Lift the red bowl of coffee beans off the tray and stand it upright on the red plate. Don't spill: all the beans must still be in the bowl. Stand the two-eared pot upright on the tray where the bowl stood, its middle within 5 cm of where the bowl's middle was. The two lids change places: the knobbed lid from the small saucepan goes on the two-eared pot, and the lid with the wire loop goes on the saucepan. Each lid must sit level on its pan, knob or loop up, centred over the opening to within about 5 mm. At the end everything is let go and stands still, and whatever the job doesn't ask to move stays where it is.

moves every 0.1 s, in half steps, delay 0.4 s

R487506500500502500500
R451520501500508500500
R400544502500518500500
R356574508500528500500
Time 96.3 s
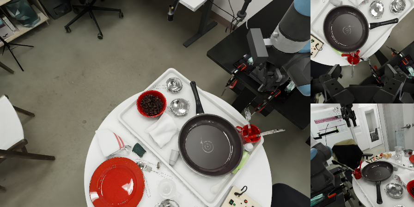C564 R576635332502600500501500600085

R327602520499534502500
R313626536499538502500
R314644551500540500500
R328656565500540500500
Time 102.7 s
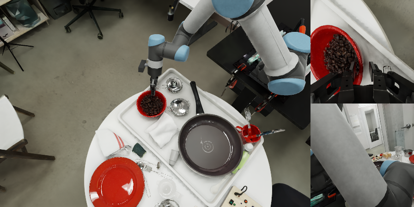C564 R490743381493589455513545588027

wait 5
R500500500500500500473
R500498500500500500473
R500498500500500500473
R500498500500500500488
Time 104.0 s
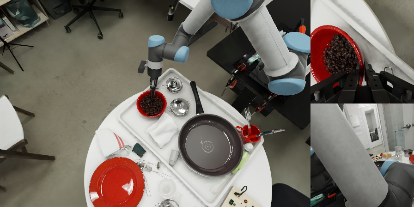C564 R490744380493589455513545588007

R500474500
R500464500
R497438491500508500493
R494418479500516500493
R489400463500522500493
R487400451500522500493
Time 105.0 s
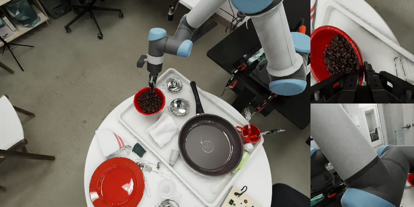C564 R489727375489589456521545587007

hold
hold
hold
hold
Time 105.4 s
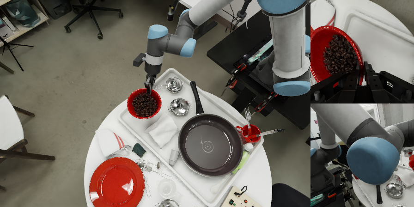C564 R486713365485589458531545584007

R496500494
R480506477502504501493
R460514449503508499493
R441524419505510497493
R428532387506512496493
R423540360507514498493
R425546333504518499493
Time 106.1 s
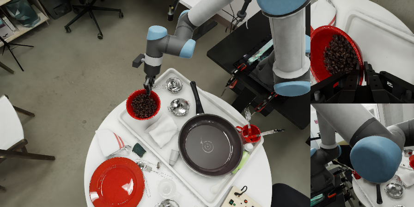C564 R484713362484590458532545584007

R432552313502520501493
R445554298500520500493
R461554295499520502493
R478550301497518503493
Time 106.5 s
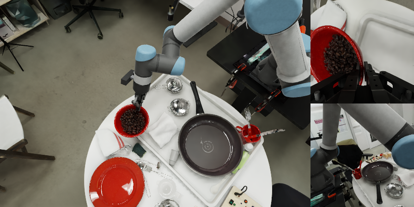C564 R471719341482591463539541582007

R493548314495518503493
R504542339495514503493
R510534377495512503493
R508522425497506503493
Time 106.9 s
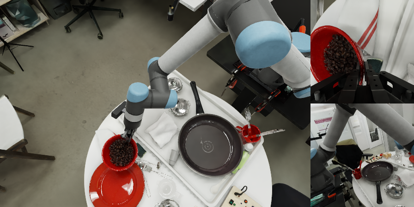C564 R462727304477591466549541577007

R505512468
R501506492
R499504497
hold
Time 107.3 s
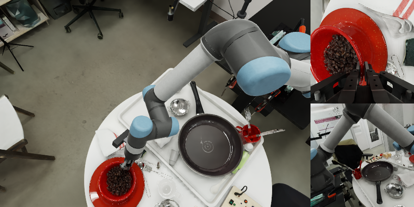C564 R462734277472589465554545571007

hold
hold
hold
hold
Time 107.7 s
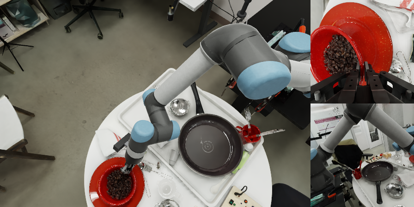C564 R462735275472589465555545570007

R496508501
R492514499
R490518499
R489514501
R489514501
R491512501
R491512501
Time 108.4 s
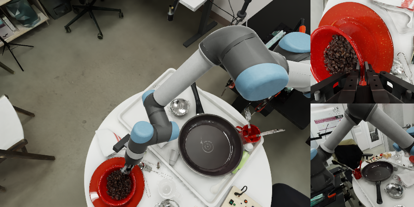C564 R461736274472589465555545570007

R493510502
R493510502
R495510503
R492508504
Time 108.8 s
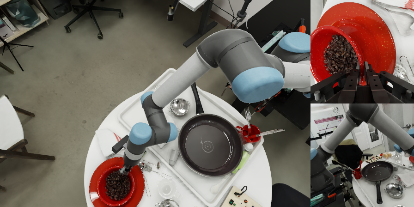C564 R460739274472589465555545570007

R492508504
R495504503
R499504502
R499504502
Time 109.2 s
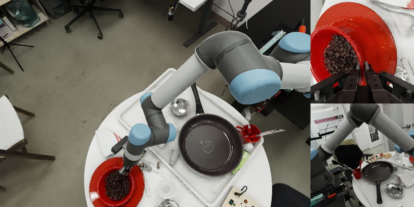C564 R459741274472589465555545571007

R499506504
R499506502
R499506502
R499506502
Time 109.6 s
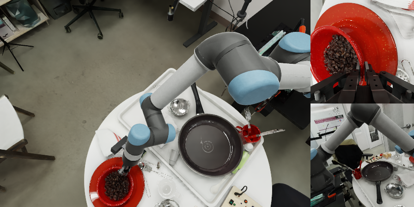C564 R458741274472589465555545571007

R499506502
R499506502
R499506502
R499506502
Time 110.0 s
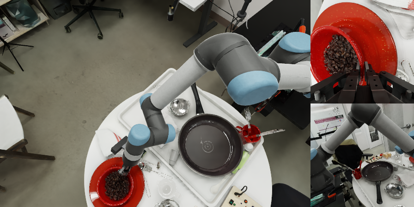C564 R458743274472589465555545571007

R497504501
R497504501
hold
hold
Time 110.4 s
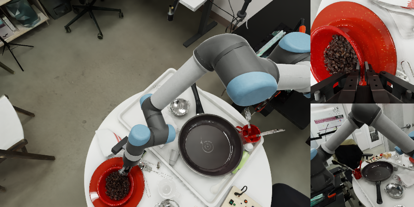C564 R459744274472589465555545571007

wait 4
R501502503501500498540
R501502503501500498540
R503498503501500498540
R503492505500500500540
